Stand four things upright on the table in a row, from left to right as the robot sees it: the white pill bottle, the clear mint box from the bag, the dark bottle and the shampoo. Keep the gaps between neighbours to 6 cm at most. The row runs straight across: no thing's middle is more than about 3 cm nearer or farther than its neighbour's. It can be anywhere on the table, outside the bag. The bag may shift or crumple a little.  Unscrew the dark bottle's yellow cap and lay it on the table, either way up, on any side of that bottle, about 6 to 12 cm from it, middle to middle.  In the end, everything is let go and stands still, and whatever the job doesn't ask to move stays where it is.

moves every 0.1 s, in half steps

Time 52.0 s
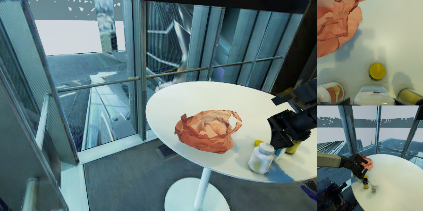C529 R607596352472584547589504546074

R503494503
R503492503
R513470488
R524446471
R537414451
R547388437
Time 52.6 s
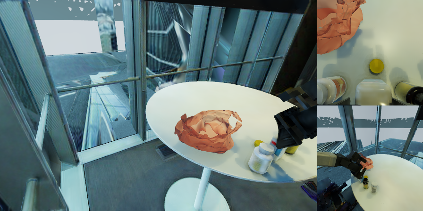C529 R610588348471583547589504546074

R544370435513502506500
R539364439520502510500
R530378450504502501500
R523398459484502488500
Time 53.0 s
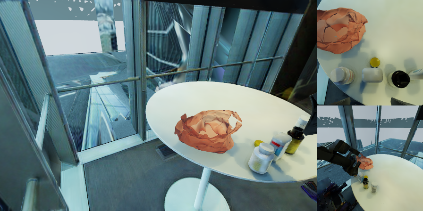C529 R614566341467577554588505547074

R515442474479502486500
R515488474479502486500
R521526466479502486500
R517526474484502488500
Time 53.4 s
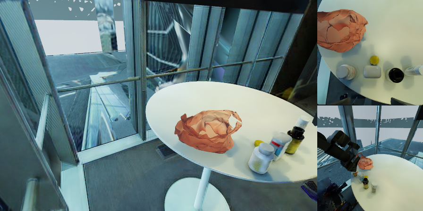C529 R615560339470581550588504546074

R508514485491502492500
R504508492494502496500
R501506496
hold
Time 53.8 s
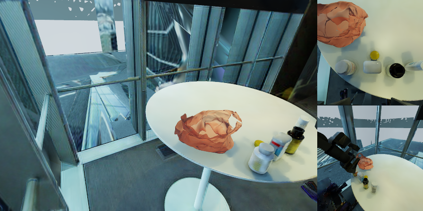C529 R616562338472584546588504547074

hold
R501496504
R502494506
R500494506
